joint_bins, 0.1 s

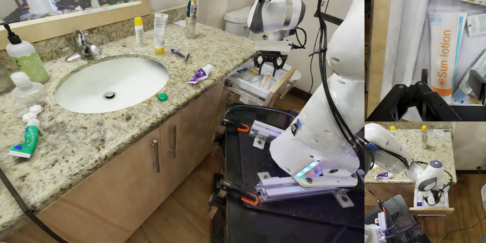R joints -55 29 -30 -134 6 154 21, 488 -1 -70, -7 -19 -98, 33 92 -20, 55. Camera -341 296 368, 69 8 -72, 17 -98 5

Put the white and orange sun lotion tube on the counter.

126 131 130 129 130 130 127 168
